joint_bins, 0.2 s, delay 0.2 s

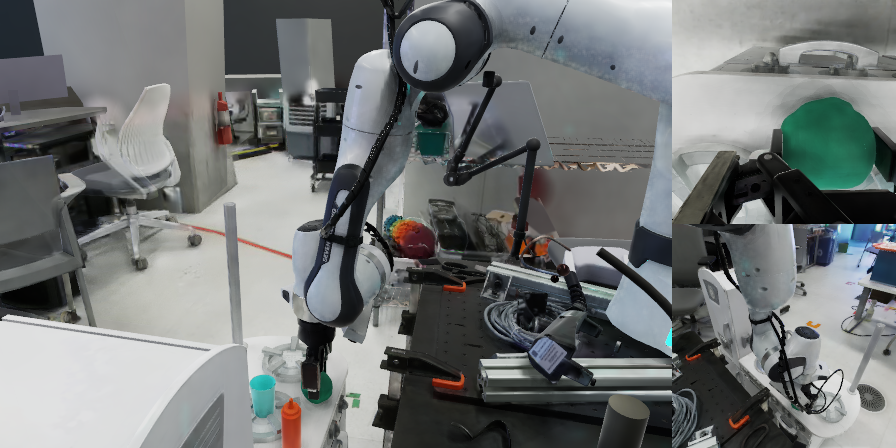R joints -8 72 -1 -102 5 174 -19, 531 -86 29, 0 0 -100, -11 99 0, 64. Camera 263 698 688, 26 -90 -36, -96 -28 0

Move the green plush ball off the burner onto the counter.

128 124 128 124 128 128 128 255
